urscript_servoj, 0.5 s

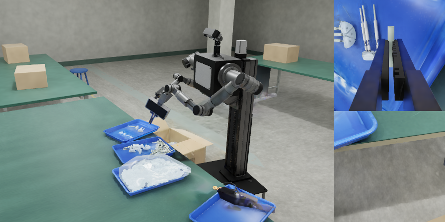R joints 65 -69 -68 -137 28 66 1, 312 -409 111, 77 -1 -64, 0 -100 2, 92. L joints -119 -127 159 -62 -5 77 57, 391 -181 75, 28 -40 -87, -65 60 -48, 3. Camera 942 1677 864, -32 -88 -34, -94 34 0
servoj([1.1342, -1.2093, -1.1922, -2.3936, 0.4915, 1.1435, 0.0194]) # right
rq_move(0) # right
servoj([-2.0716, -2.2162, 2.7798, -1.0736, -0.0917, 1.3502, 1.0009]) # left
rq_move(246) # left

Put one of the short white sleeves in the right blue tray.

servoj([-2.0594, -2.2422, 2.8336, -0.8838, -0.0799, 1.1606, 0.9648]) # left
rq_move(255) # left
